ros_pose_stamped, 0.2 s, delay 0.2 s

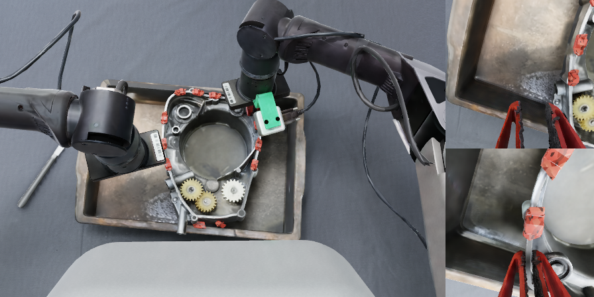R 502 -87 92, -12 -1 -99, -28 96 3, 4. L 370 115 165, 10 0 -99, 23 -97 3, 23. Camera 147 7 885, 33 -5 -94, -3 -100 4
right_pose: {position: {x: 0.5024, y: -0.0874, z: 0.0922}, orientation: {x: 0.140, y: -0.988, z: -0.005, w: 0.060}}
right_gripper: {position: 0.0044}
left_pose: {position: {x: 0.3703, y: 0.1152, z: 0.1647}, orientation: {x: 0.992, y: 0.117, z: 0.052, w: 0.007}}
left_gripper: {position: 0.0227}

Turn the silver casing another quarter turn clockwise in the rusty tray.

right_pose: {position: {x: 0.5017, y: -0.0893, z: 0.0912}, orientation: {x: 0.139, y: -0.988, z: -0.004, w: 0.062}}
right_gripper: {position: 0.0000}
left_pose: {position: {x: 0.3652, y: 0.0565, z: 0.1383}, orientation: {x: 0.982, y: 0.189, z: -0.020, w: -0.010}}
left_gripper: {position: 0.0216}
